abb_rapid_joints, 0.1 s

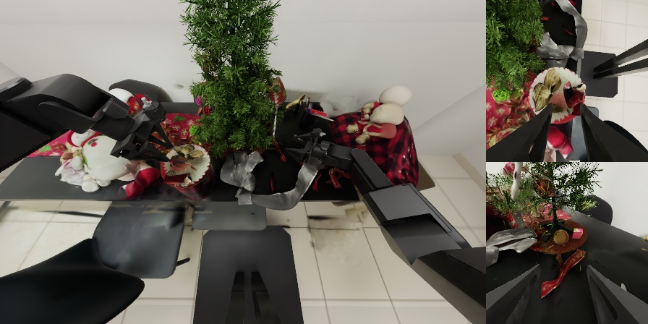R joints -18 30 17 -68 -20 54 -2, 581 -189 76, 52 81 -26, 84 -54 0, 73. L joints 48 -66 -52 114 84 -44 -71, 419 223 264, -1 -47 -88, -100 -8 5, 42. Torso joints 49. Base. Camera 220 22 559, 49 0 -87, 0 -100 0
T_ROB_R: MoveAbsJ [-17.7,30.5,17.1,-67.5,-19.8,53.7,-2.3], vmax, fine, tool0;
T_ROB_R: g_MoveTo 72.6;
T_ROB_L: MoveAbsJ [47.7,-66.2,-51.9,113.6,83.6,-43.8,-71.3], vmax, fine, tool0;
T_ROB_L: g_MoveTo 42.5;
Set_torso [49.2];
Set_base [0.0,0.0,0.0];

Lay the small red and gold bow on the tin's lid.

T_ROB_R: g_MoveTo 73.9;
T_ROB_L: MoveAbsJ [52.2,-67.5,-51.7,111.8,90.5,-47.0,-75.9], vmax, fine, tool0;
T_ROB_L: g_MoveTo 43.5;
